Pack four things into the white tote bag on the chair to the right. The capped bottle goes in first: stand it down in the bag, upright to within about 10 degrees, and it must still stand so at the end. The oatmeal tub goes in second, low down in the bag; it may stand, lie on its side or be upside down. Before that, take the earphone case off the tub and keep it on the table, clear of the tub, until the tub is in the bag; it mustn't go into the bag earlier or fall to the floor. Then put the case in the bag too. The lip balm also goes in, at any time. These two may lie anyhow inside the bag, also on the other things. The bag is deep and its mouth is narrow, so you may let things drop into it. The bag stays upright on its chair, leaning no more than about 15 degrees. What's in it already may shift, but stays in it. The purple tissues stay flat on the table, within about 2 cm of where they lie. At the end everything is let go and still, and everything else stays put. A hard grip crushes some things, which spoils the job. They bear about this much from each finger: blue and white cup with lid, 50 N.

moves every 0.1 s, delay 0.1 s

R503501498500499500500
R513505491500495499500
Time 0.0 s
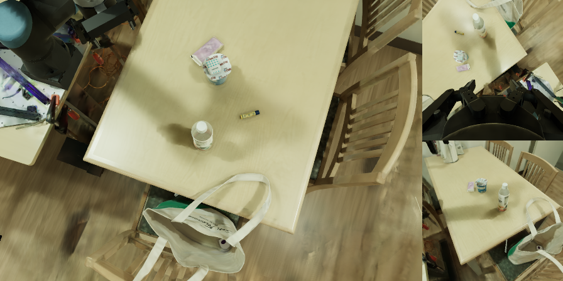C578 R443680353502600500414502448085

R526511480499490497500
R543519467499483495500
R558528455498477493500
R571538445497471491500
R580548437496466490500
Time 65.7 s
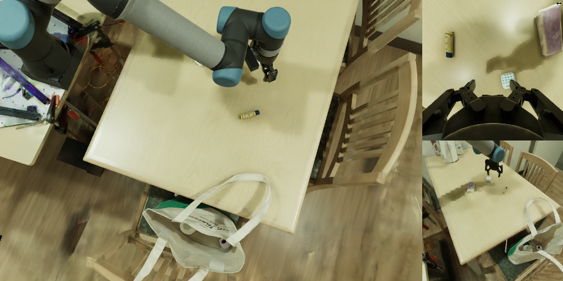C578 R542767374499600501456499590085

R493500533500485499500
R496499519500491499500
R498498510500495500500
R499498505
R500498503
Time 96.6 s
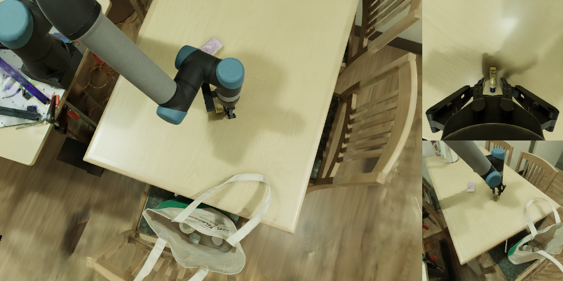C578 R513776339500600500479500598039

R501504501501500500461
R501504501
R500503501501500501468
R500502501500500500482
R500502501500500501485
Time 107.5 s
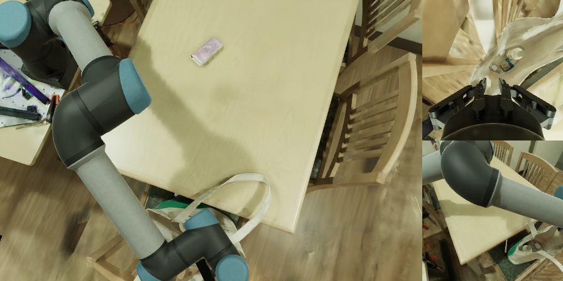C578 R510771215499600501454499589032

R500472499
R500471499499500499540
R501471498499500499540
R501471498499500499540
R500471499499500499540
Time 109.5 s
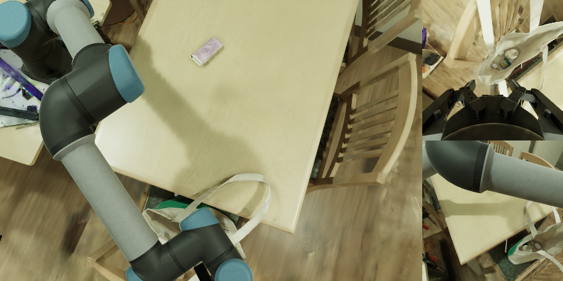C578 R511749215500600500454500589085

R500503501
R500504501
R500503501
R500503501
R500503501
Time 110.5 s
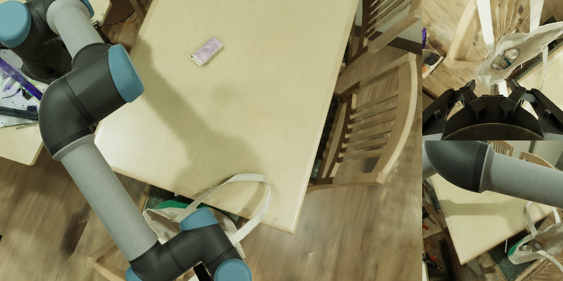C578 R510750215500600500454500589085

hold
hold
hold
hold
hold
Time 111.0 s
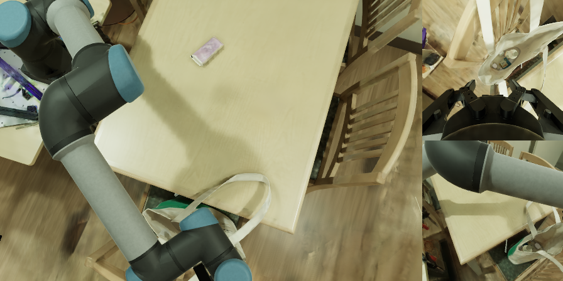C578 R510750215500600500454500589085

done
